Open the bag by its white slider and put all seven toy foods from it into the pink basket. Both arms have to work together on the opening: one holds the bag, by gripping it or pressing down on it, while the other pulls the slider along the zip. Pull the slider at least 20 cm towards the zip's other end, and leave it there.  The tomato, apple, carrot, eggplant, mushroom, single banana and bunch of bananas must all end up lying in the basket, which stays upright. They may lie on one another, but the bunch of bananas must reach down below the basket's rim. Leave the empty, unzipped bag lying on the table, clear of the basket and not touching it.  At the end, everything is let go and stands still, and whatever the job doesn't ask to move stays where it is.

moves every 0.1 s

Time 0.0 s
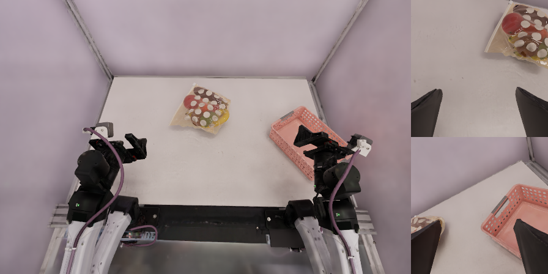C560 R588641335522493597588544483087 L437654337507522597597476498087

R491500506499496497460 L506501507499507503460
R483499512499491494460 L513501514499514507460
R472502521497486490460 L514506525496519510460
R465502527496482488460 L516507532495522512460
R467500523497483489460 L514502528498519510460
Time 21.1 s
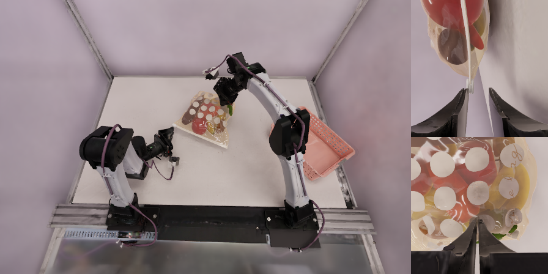C560 R517678396447581526545501589000 L465697371577522560481598488023

R512535484488502492500 L505492514503500499500
R511535484488502492500 L505494512
R511535484488502491500 L504496509
R511535485488502491500 L503498506
R511535485488502492500 L502497506
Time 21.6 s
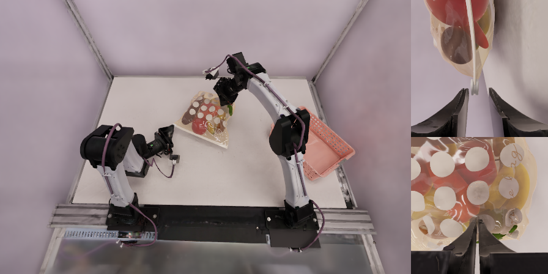C560 R517678396447581526545501589000 L466696374577520561481598491023

R511535485488502492500 L502497506
R511535485488502492500 L502497506
R511535485488502492500 L502497505
R511535484488502492500 L501499503
R511535485489502492500
R511535484488502491500
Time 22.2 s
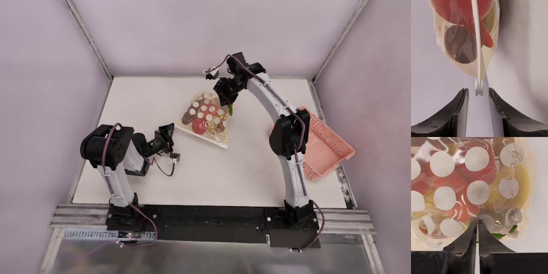C560 R517678396447581526545501589000 L466695375577519561482598492023

R511535485489502491500 L501501502
R511535484489502492500 L501501504
R511535484488502492500 L501501504
R511535484488502492500 L501501502
R511535484488502491500 L501503500499500500495
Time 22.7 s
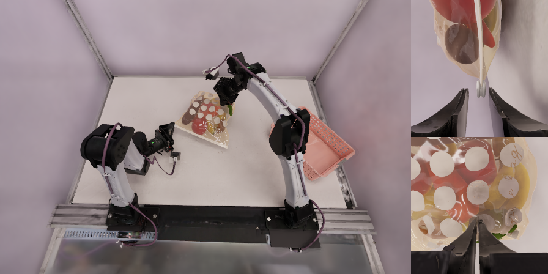C560 R517678396447581526545501589000 L466694376576519562482598492022

R511535484488502491500 L501503499499500500495
R511535485488502491500 L500503499499500500495
R511535485489502491500 L500501499499500500495
R511535485489502492500 L500500499500500500495
R511535485489502492500 L500500499500500500495
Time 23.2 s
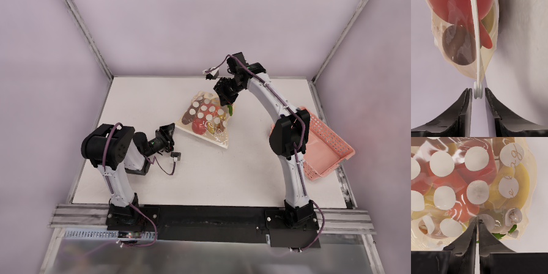C560 R517678396447581526545501589000 L466695376576520561482598491014

R511535485488502492500 L500500500500500500495
R511535484488502492500 L500500500500500500495
R511535484489502491500 L500499500501500500495
R511535485489502491500 L500499500501500500495
R511535484489502491500 L500499499501500500495
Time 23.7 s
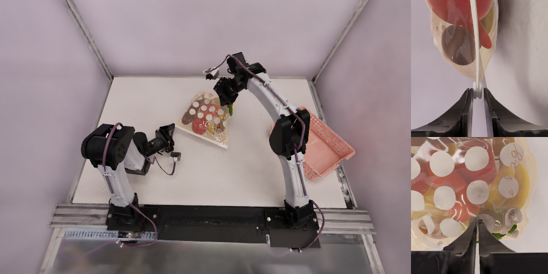C560 R517678396447581526545501589000 L466695376576520561482598490011

R511535485489502491500 L500499500501500500508
R511535485489502491500
R511535485488502491500
R511535485488502491500
R511535485489502492500
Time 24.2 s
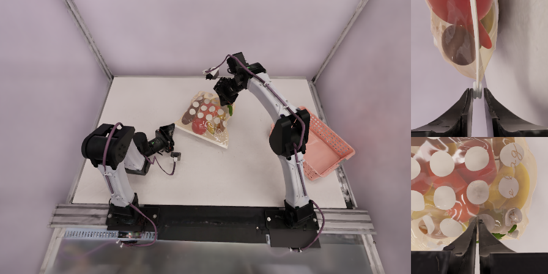C560 R517678396447581526545502589000 L466695376576520562482598490011

R511535484489502492500
R511535484489502492500
R511535484489502491500
R511535484488502491500
R511535484488502491500
R511535485488502491500 L504499498
R511535485488502491500 L508499496
R511535484488502491500 L517500493500502500500
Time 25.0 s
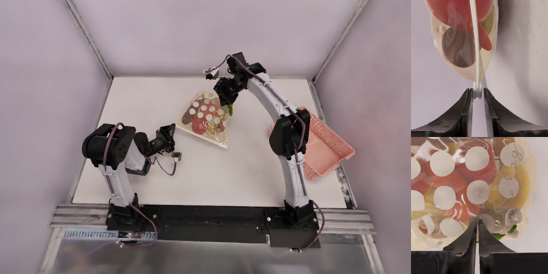C560 R517678396447581526545501589000 L468696376576520561482598490011

R511535484488502491500 L524501489499503500500
R511535484488502491500 L531502486499504500500
R511535484488502491500 L535503484498504499500
R511535484488502491500 L536503483498505499500
R511535484488502491500 L535503483498505499500
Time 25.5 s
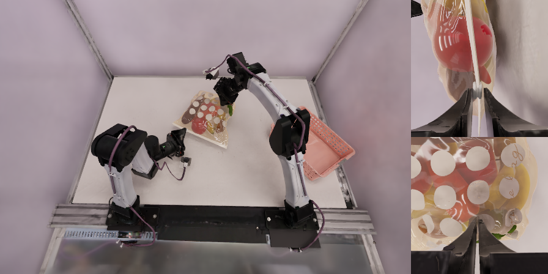C560 R517678396447581526545501589000 L481697370580522556481598490011

R511535484488502491500 L534505484497504499500
R511535484488502492500 L535507484496504500500
R511535484488501492500 L536509483494505500500
R511535485488502491500 L536511484491505501500
R511535485489502491500 L537511484489505502500
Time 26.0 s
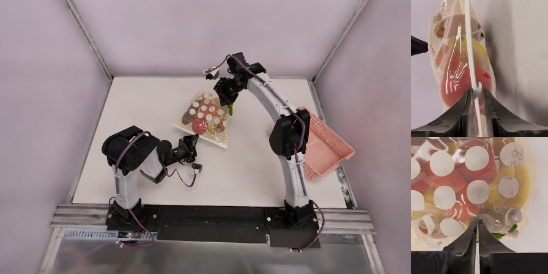C560 R517678396447581526545502589000 L495699363584524549480597488011

R510535485489502492500 L537511485488504503500
R510535485489502492500 L537510485487504503500
R510535485489502492500 L535510486487503503500
R510535485489502492500 L534509487488503503500
R510535485489502492500 L535509487488502503500
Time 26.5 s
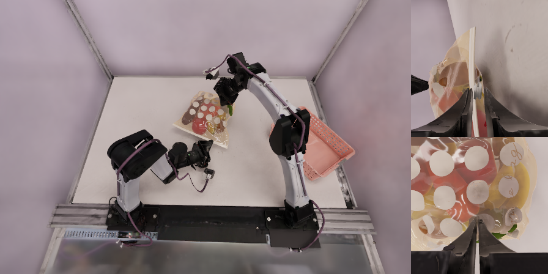C560 R517678396447581526545502589000 L511701356588529539477595481011

R510535485489501492500 L532505489490501503500
R510535485489502491500 L530501490492501502500
R510535485489502491500 L518500496494499502500
R510535485489502492500 L508500500496498501500
R511535485489502492500 L502499503497498501515
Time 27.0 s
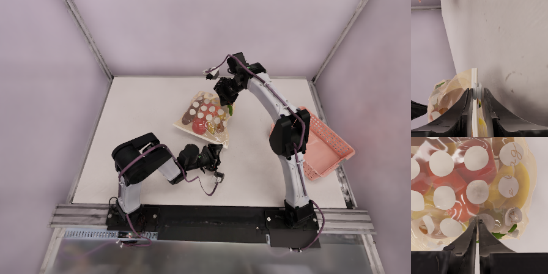C560 R517678396447581526545502589000 L520702352588532534474594477013

R511535485489502492500 L500498504497498500515
R510535485489501492500 L497497499497498500512
R510535485489501491500 L494494495498498500500
R510535485489501491500 L489492488497498500500
R510535485489502492500 L484492481496499500500
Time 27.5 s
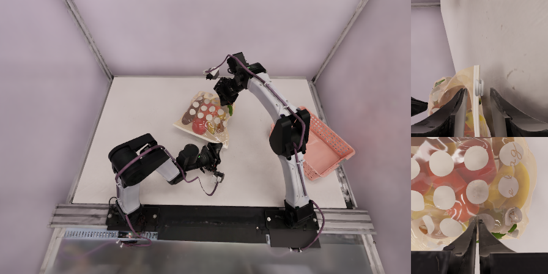C560 R517678396447581526545502589000 L519701351588533536475594475026

R509528486490501493500 L478495484491498499500
R507521488491501494500 L475496492487496498500
R505511490493500496500 L473492503487494496500
R503500491495500497500 L472488509489493496500
R507491490495500498500 L478494508492495497500
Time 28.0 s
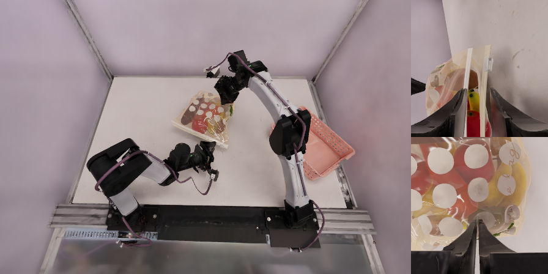C560 R518676396447581526546502589000 L511694351587530539483593467026

R509482490496499499500 L486501501493498499500
R516470490498502499540 L493510495494500501495
R522459493502504501540 L494512493494501502495
R521458497505505502540 L494510495496501502495
R519458498508512503540 L494509495496501502495
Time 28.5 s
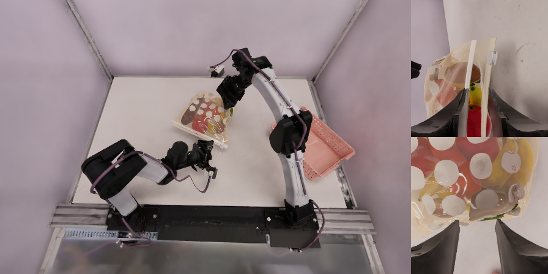C560 R524674392451585520549508587048 L510694351587531539484592463021

R515453497511519504540 L495507496497501502495
R516453489512525503532 L497503498498500501495
R517453489514529503510 L499499500500500500495
R517459488513531503505 L500498500501500500495
R518465488512531503500 L500498500501500500495
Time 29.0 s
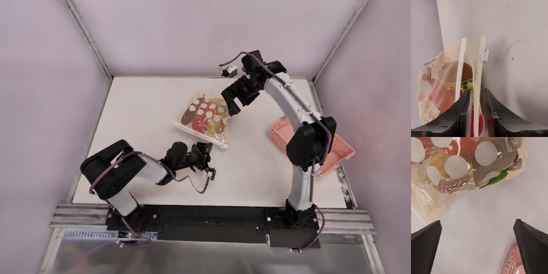C560 R533668382460586531571507571086 L509696350587533537483590461012

R516469487512531502500 L500499501501500500495
R516472486511531502500 L500499501501500500495
R516472485512531502500 L500499501500500500495
R517471485512531502500 L500499501501500500495
R518471484512531502500
